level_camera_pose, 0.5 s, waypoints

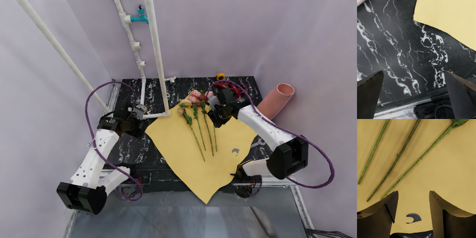R 209 717 395, -22 92 32, 75 -5 66, 44. L -254 692 339, 7 87 48, 89 16 -43, 86. Camera 852, -2 86 51, 100 2 0
R552679349478592532575495566044 L437673335507587548589516457086

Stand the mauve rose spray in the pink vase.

R543683369492596528596500528044
